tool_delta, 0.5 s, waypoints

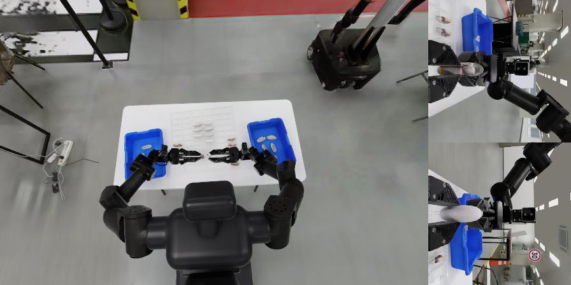R -23 1165 376, -100 0 -6, -6 0 100, 22. L -88 1152 372, 99 12 4, 3 0 -100, 12. Camera 1328, 0 93 37, 100 0 0

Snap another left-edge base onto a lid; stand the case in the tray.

R501500500500500500478 L501498508501515500488
